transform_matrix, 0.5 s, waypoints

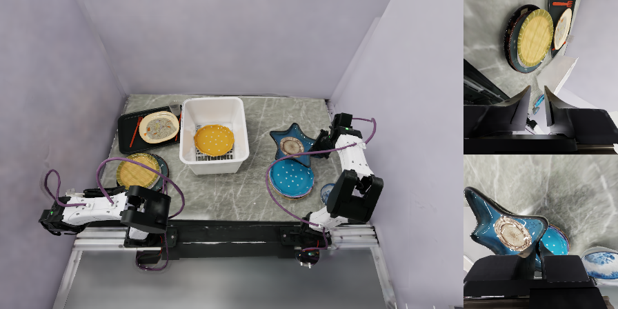R 323 -350 131, 44 11 -89, -48 -81 -34, 8. L 134 398 164, 78 -8 -62, 62 -5 79, 32. Camera -174 17 959, 51 -3 -86, -1 -100 3
right matrix: 0.758 -0.481 0.440 0.323 -0.577 -0.810 0.109 -0.350 0.304 -0.337 -0.891 0.131; gripper: 0.008
left matrix: 0.093 0.616 0.782 0.134 0.996 -0.050 -0.078 0.398 -0.009 0.786 -0.618 0.164; gripper: 0.032

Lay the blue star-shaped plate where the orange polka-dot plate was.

right matrix: 0.737 -0.543 0.403 0.400 -0.606 -0.794 0.039 -0.373 0.299 -0.273 -0.914 0.114; gripper: 0.000
left matrix: 0.092 0.616 0.783 0.134 0.996 -0.050 -0.078 0.398 -0.009 0.786 -0.618 0.164; gripper: 0.031
